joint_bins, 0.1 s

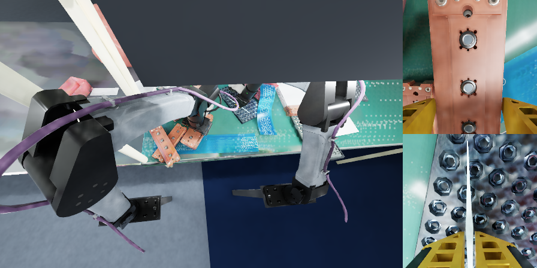R joints 12 135 108 -58 -4 -31, 463 -205 23, 8 9 -99, 68 -73 -1, 5. L joints -43 110 82 -49 -4 -9, 304 43 80, 19 -9 -98, -54 -84 -3, 60. Camera 44 71 557, 42 -8 -90, -8 -100 5

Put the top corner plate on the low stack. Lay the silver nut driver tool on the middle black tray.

128 128 128 128 128 128 0 128 128 128 129 128 127 53
